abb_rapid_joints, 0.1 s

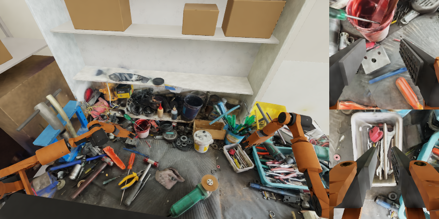R joints 144 -73 -101 -47 24 88 -24, 613 -385 143, 19 8 -98, 36 -93 0, 20. L joints -108 -66 139 -93 -14 54 -18, 616 287 156, 54 -24 -81, -50 -86 -8, 46. Torso joints 406. Base. Head 8 44. Camera 55 10 924, 72 10 -69, 14 -99 0
T_ROB_R: MoveAbsJ [143.5,-73.0,-101.1,-46.8,24.3,88.3,-24.4], vmax, fine, tool0;
T_ROB_R: g_MoveTo 19.5;
T_ROB_L: MoveAbsJ [-108.3,-65.7,138.8,-93.3,-14.4,54.4,-18.3], vmax, fine, tool0;
T_ROB_L: g_MoveTo 46.2;
Set_torso [405.7];
Set_base [0.0,0.0,0.0];
Set_head [7.9,44.0];

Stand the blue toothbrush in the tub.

T_ROB_R: g_MoveTo 21.2;
T_ROB_L: MoveAbsJ [-116.2,-65.1,146.1,-89.0,-23.0,59.2,-6.8], vmax, fine, tool0;
T_ROB_L: g_MoveTo 41.4;
Set_base [0.1,0.0,0.0];
Set_head [7.9,43.9];
